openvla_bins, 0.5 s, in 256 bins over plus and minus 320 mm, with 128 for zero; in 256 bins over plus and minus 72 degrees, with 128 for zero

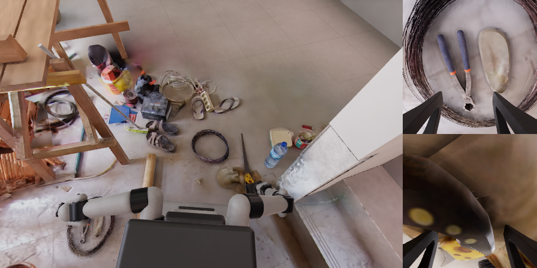R 335 357 1415, -15 13 98, -96 23 -18, 69. L -685 474 1193, -4 49 87, 99 12 -3, 53. Camera 1415, 3 -52 -85

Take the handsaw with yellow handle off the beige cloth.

128 128 128 128 127 127 79 128 128 128 128 128 128 154
